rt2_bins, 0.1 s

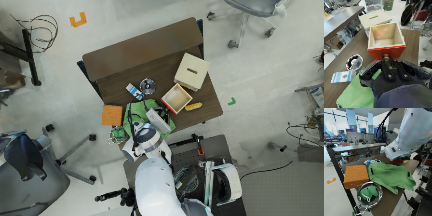R 552 19 76, 48 -60 -64, -84 -52 -14, 23. Camera 501 54 1126, 6 -2 -100, -22 -98 0

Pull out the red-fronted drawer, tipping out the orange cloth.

0 129 125 127 127 128 131 255
